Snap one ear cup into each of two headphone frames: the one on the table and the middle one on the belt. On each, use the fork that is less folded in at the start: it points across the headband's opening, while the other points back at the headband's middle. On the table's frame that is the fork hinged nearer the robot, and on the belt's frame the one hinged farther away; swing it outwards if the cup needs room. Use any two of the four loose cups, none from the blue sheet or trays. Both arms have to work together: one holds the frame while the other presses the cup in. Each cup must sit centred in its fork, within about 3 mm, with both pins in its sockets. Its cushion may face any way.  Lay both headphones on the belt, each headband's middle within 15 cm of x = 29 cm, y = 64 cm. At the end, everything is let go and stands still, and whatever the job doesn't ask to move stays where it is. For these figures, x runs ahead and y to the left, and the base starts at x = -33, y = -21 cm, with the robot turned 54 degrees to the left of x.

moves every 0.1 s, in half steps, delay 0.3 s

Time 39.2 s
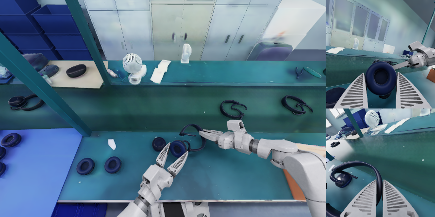C555 R552672333438559552578535552014e605627210 L519658305556512582582475448083e468633150 E500530

L505500497
hold
hold
hold
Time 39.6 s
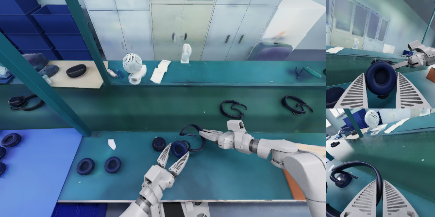C555 R552672333438559552578535552014e605627210 L520658305556513582582475448083e468633150 E500530

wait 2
L502500499500502500529
L502500500500502500529
L502500500500500500526
L498500501500500500505
hold
